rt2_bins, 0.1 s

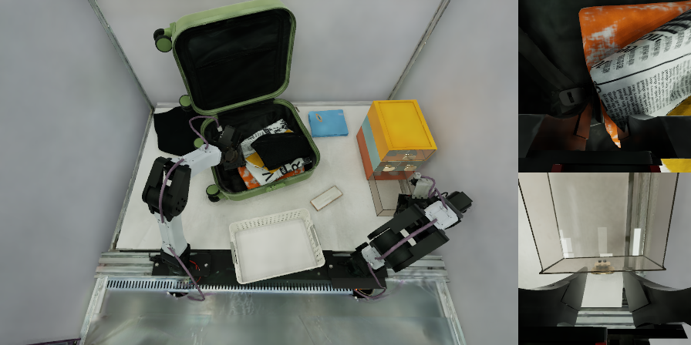R 176 -498 48, 56 0 -83, 0 -100 0, 59. L 395 125 37, 47 -9 -88, 18 -96 20, 35. Camera -161 2 956, 49 3 -87, 1 -100 -3

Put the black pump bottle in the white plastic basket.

0 127 129 131 128 128 128 66 125 135 132 135 128 137 255
